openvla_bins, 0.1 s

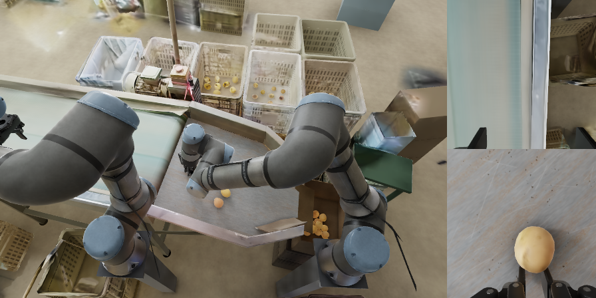R -158 103 1166, -17 52 84, 61 72 -32, 20. L -705 2 882, -1 55 83, -23 81 -54, 88. Camera 1494, 1 -55 -83

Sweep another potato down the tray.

131 127 130 124 137 146 59 128 128 128 128 128 128 255
